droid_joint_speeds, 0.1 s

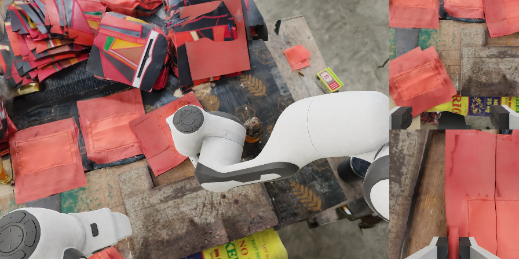R joints -11 42 40 -115 -45 140 2, 521 3 66, 3 -2 -100, 98 21 2, 9. L joints 0 -39 0 -159 0 121 44, 327 283 302, 0 -1 -100, 3 -100 1, 78. Camera 252 76 987, 34 -11 -93, -29 -96 0

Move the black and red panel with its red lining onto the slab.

[0.00, 0.01, -0.02, 0.00, -0.01, 0.03, 0.01, 1.00, 0.00, 0.00, 0.00, 0.00, 0.00, 0.00, 0.00, 0.00]
